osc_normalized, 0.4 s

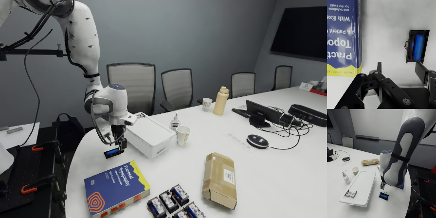R 458 60 84, -1 1 -100, -11 99 1, 66. Camera 293 -611 664, 47 76 -45, 87 -49 8

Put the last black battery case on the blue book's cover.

[-0.008, 0.211, -0.055, -0.001, -0.005, 0.001, -0.50]
